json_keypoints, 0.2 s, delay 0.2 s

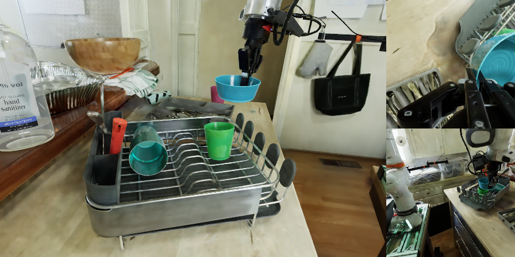R 530 -68 221, 5 25 -97, 21 94 26, 3. Camera 404 602 394, 35 -83 -44, -92 -40 3
{"arm": {"points": [524.0, -98.4, 336.5, 527.5, -79.0, 217.6, 532.3, -57.1, 223.6]}}

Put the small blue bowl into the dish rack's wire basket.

{"arm": {"points": [541.5, 43.2, 337.5, 545.5, 61.4, 218.5, 550.1, 80.8, 223.4]}}
